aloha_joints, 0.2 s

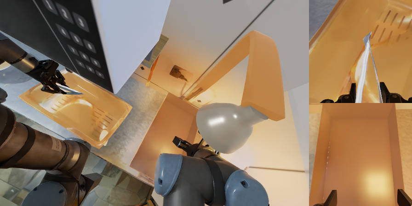R joints 16 -98 108 -108 -62 -71, 378 -675 301, 49 2 -87, -1 -100 -3, 87. L joints -95 -82 -135 -39 65 57, 386 20 142, 18 -44 -88, -91 -41 2, 39. Camera 176 -459 772, 56 -1 -83, 39 -88 27
[-1.663, -1.434, -2.354, -0.683, 1.141, 0.986, 0.44, 0.277, -1.702, 1.880, -1.880, -1.078, -1.248, 1.00]

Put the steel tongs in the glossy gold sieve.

[-1.660, -1.429, -2.347, -0.692, 1.138, 0.988, 0.00, 0.277, -1.702, 1.880, -1.880, -1.078, -1.248, 1.00]
